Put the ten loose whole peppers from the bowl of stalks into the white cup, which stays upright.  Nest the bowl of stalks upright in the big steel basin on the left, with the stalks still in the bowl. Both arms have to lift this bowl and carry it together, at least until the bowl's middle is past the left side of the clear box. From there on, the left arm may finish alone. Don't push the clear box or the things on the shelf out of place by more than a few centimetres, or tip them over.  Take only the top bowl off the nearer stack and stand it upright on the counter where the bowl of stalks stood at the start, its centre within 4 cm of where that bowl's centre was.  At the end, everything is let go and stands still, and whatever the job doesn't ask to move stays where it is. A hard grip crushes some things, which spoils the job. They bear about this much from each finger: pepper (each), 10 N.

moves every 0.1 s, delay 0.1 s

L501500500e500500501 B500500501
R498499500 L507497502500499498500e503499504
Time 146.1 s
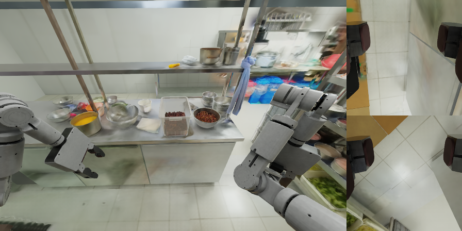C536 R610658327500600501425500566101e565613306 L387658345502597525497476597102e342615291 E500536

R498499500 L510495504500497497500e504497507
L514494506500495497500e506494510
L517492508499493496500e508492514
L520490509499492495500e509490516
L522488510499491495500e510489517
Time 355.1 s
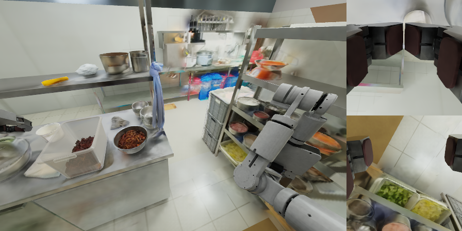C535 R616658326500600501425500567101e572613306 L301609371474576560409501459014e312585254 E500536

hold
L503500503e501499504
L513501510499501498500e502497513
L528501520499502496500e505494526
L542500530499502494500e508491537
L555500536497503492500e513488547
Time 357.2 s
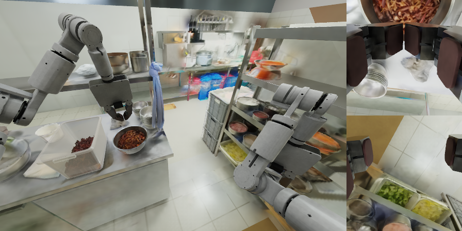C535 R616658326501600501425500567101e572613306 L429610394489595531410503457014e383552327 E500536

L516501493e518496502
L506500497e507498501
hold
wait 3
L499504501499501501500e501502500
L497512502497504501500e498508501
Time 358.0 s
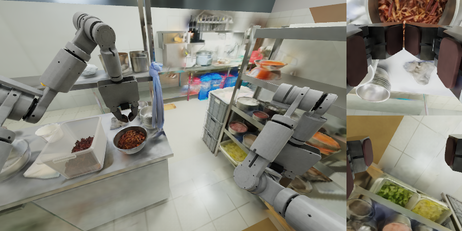C535 R616658326501600501425500567101e572613306 L435610391487595529410501457014e390551328 E500536

L493524503495508500500e492518502
L490534503493512499500e488526502
L486542502491514498500e486531501
L484548501490515498500e485534499
L482551499490515498500e485535498
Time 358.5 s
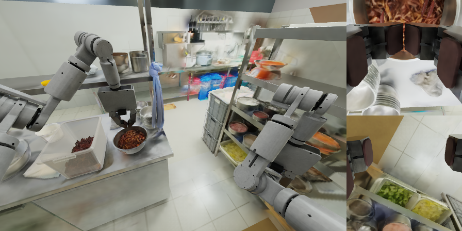C535 R616658326501600501425500567101e572613306 L430625393492598520403497476014e386561328 E500536

L480551497491515497500e484534496
L480548496492513497500e485532495
L482542495493511498500e488527495
L486533494495509498500e491520496
L491520496497505499500e494513497
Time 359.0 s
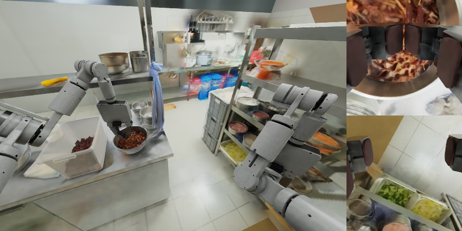C535 R616658326501600501425500567101e572613306 L420648391499600507400499502014e379576326 E500536

L496508499e498505499
hold
hold
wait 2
L503503498500499500516
L505505497500498500516
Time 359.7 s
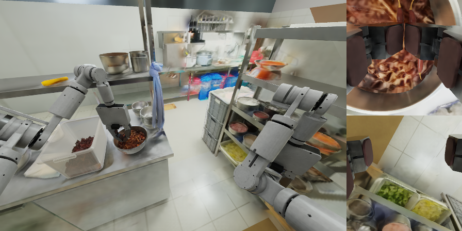C535 R616658326501600501425500567101e572613306 L418653390500600505400500504020e377579325 E500536

L505505496500497500505
L504505497
L503505497500498500500
L503505498500499500505
L502504499
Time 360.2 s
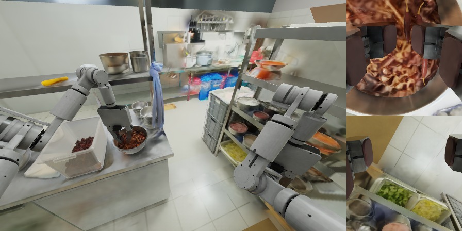C535 R616658326501600501425500567101e572613306 L420655389500600505400500500031e378581325 E500536

L501504498
L501503499500500500505
L501503500
L500504500
L500504500500500500505
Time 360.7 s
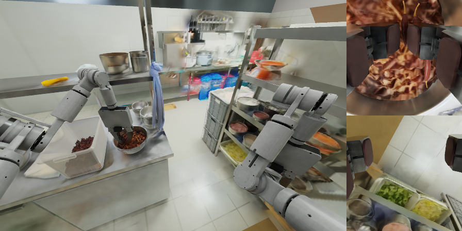C535 R616658326501600501425500567101e572613306 L421656388500600505400500501025e378582325 E500536

L500503500
L500503500
L500502500
L500502500
L501503500
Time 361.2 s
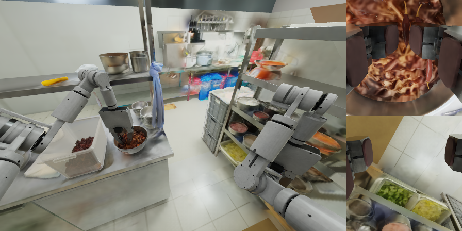C535 R616658326501600501425500567101e572613306 L422657389500600505400500501027e378583325 E500536

L501502500
L502502500
L502502500
L502501499
hold
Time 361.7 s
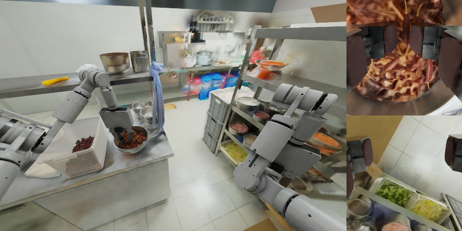C535 R616658326501600501425500567101e572613306 L422657389500600506400500501028e378583325 E500536

L502501500
L502501500
L502501500
hold
hold
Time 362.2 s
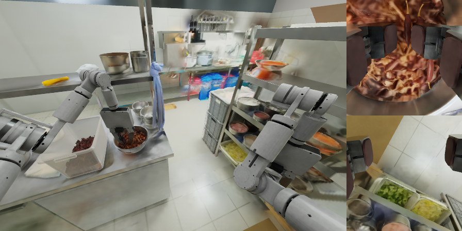C535 R616658326501600501425500567101e572613306 L423657389500600506400500501028e379583325 E500536

hold
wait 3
L500501499500499500493
L501501497500499500493
L500502498
L500502499
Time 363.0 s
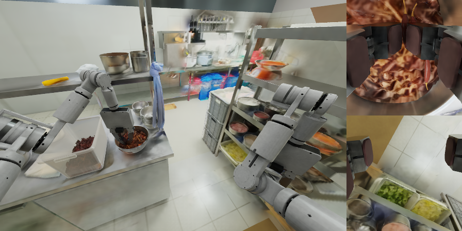C535 R616658326501600501425500567101e572613306 L423658389500600506400500500019e379583325 E500536

L500503500
L500504500
L500505499500500500495
L500506499500500500495
L502504499499500499505
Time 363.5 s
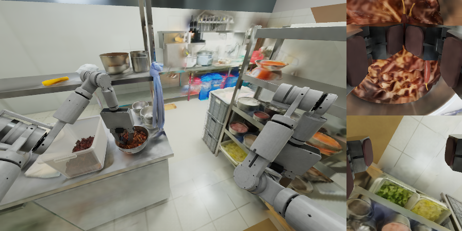C535 R616658326501600501425500567101e572613306 L423659389500600506400500500013e378584325 E500536

L500502499
hold
L500500500500500500505
L500498500
L500497500500500501505
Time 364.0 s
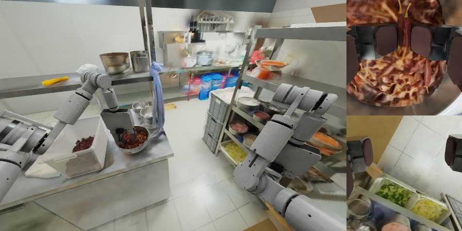C535 R616658326501600501425500567101e572613306 L423660388500600506400500500013e378584325 E500536

L500497500
L500497500
L500497500
L500497500500500500508
L500494500
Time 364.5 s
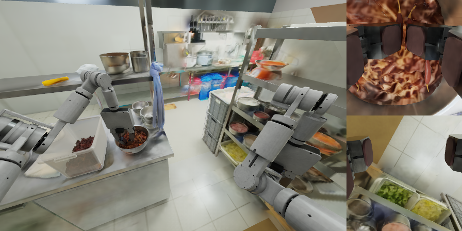C535 R616658326501600501425500567101e572613306 L424658388500600505400500500013e379583325 E500536

L500490500
L500490504
L500490509
L500490510
L500489510
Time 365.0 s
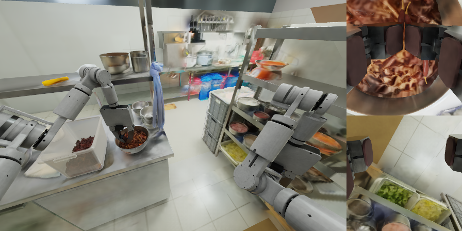C535 R616658326501600501425500567101e572613306 L423654390500600505400500500013e381580326 E500536

L500493506
L500498502
hold
hold
hold
L504501498500501502540
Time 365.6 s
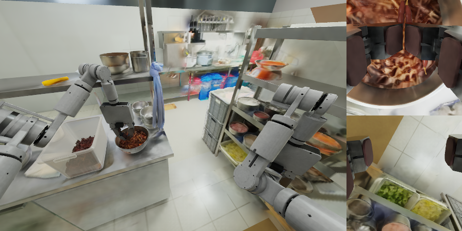C535 R616658326501600501425500567101e572613306 L423651392500600505400500500013e383577327 E500536

L508501496501502504540
L509502495501502504514
L508502495500502504500
L506501497500501504507
L506501497500501503500
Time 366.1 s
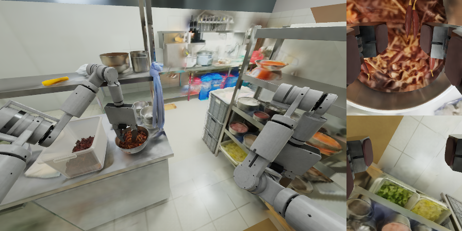C535 R616658326501600501425500567101e572613306 L427652390494600506400494503054e387577328 E500536

L506501497500502503500
L505501497500501503507
L505500497500501502500
L504501497500501502500
L504501498500501502507e510505500
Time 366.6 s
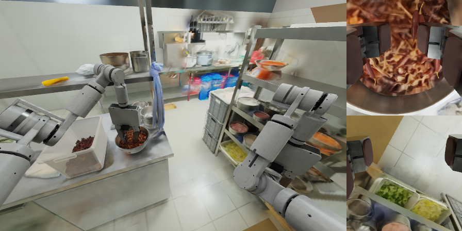C535 R616658326501600501425500567101e572613306 L429653389489599506401489505051e391576328 E500536

L504501498500501502500e510505500
L505501497
L503501498500500502507
L502500499
L502501499
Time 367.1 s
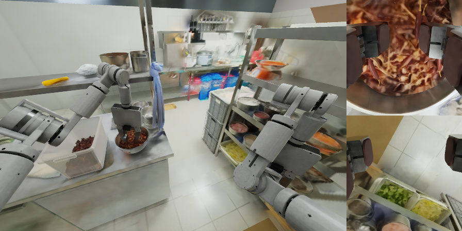C535 R616658326501600501425500567101e572613306 L431653388486599507401486507050e395577328 E500536

L500502500500500500507
L500503500
L500503500
L500503500500500500508
L500503500
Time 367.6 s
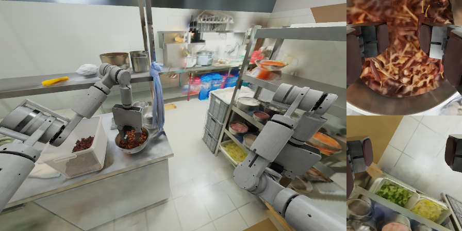C535 R616658326501600501425500567101e572613306 L431653388486599506401485507052e395577328 E500536

L500503500
L500502500500500500508
L500502500
L500503500
L499502499500500500506
